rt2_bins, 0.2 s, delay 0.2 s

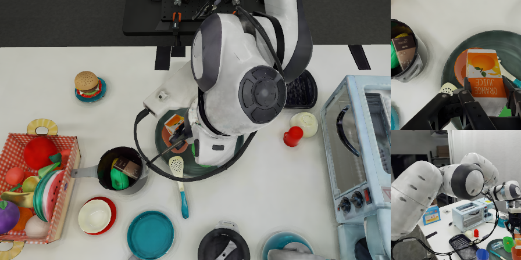R 655 -64 158, -33 -33 -89, -73 68 2, 40. Camera 964 -36 756, -45 -1 -89, 0 100 -1

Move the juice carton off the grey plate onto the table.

0 128 128 128 128 128 128 141
